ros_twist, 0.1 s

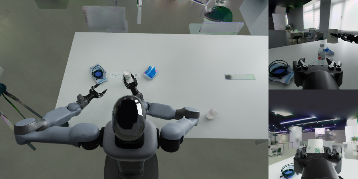R 544 46 251, 89 42 15, 43 -90 -3, 58. L 471 244 177, 77 -60 -21, -62 -79 0, 79. Camera -178 -23 1343, 47 1 -88, 2 -100 0

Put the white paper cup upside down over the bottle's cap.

right_twist: {linear: {x: 0.174, y: 0.056, z: 0.008}, angular: {x: 0.03, y: -0.15, z: -0.08}}
right_gripper: {position: 0.053}
left_twist: {linear: {x: 0.000, y: 0.000, z: 0.000}, angular: {x: 0.00, y: 0.00, z: 0.00}}
left_gripper: {position: 0.080}
